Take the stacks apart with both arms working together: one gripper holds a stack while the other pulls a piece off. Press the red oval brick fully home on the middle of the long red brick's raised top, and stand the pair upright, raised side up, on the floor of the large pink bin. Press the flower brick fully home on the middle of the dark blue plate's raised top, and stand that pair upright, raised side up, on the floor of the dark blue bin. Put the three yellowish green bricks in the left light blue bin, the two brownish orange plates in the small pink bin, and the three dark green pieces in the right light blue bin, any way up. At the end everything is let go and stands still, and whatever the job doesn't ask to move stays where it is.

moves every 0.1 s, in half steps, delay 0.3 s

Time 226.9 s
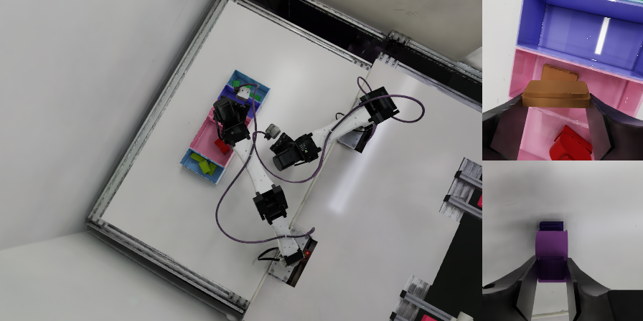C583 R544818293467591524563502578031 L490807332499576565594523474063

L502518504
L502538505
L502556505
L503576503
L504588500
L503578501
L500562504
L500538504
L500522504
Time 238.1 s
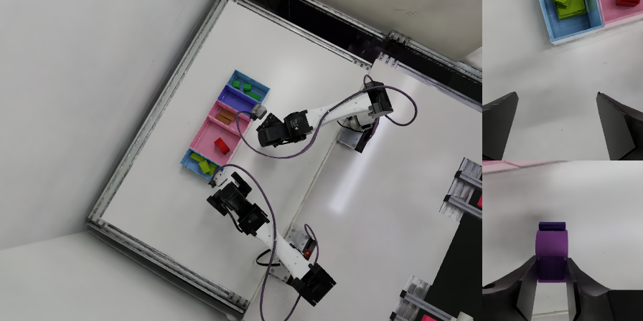C583 R530800309465590525561501579031 L488801254455578544571501571089

R448470556494480496490
R456470548494484501490
R455476546494482501490
R454484544496480500490
R441486555494478501490
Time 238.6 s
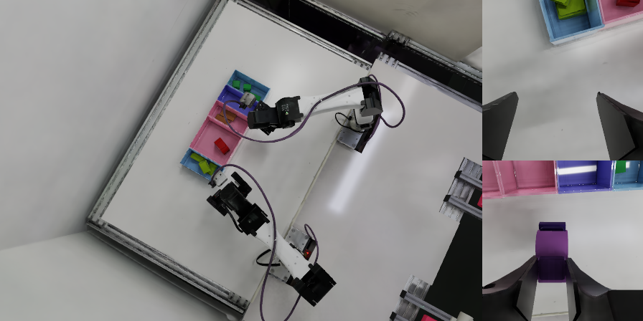C583 R521795321467591524555498583031 L488801254455578544571501571089

R452488545495484502490
R454496549495484502490
R455502542495482502490
R448504541493482503490
R450506540494484505490
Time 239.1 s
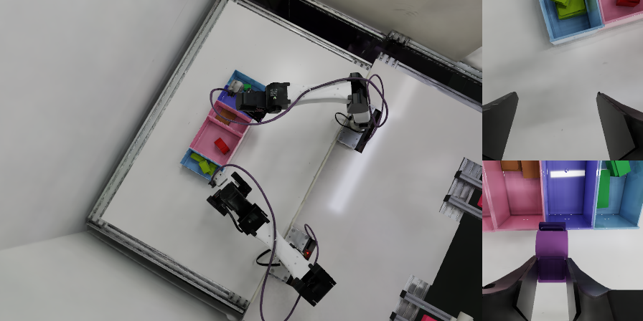C583 R514796332468592523551496586031 L488801254455578544571501571089

R464498527494488505490
R468494521494488507490
R466490513493488510490
R466492513493488510490
R468494516493490510490
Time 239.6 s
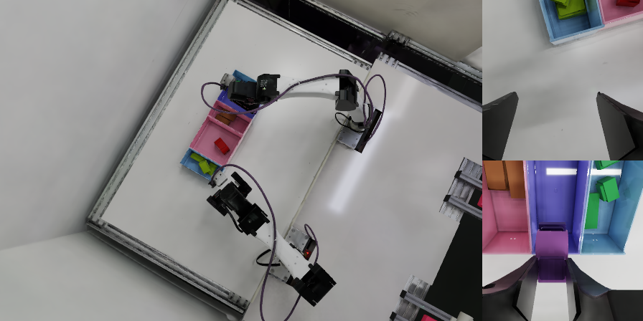C583 R508800339470593521546495589031 L488801254455578544571501571089

R466492517494492511490
R465490515494492511490
R463488514495492513490
R463488514495492513490
R465486511495494513490
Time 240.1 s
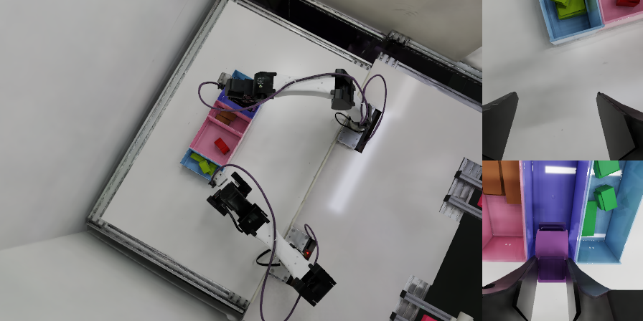C583 R507803341471594520544495590031 L488801254455578544571501571089

R468482508495494513490
R471480504493494514490
R473478503493494514490
R475480502493494514490
R475478502495496513490
